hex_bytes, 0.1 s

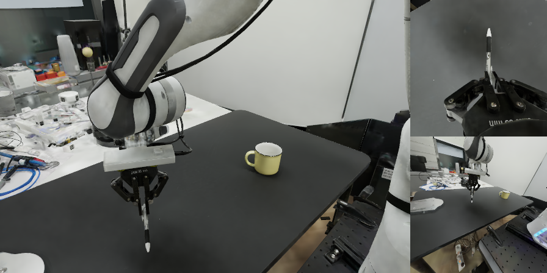R -148 456 491, 5 98 -20, -96 -1 -26, 13. Camera 559, 0 47 88, 100 0 0

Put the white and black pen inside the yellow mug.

7BF76B7AA8097B1792FF1
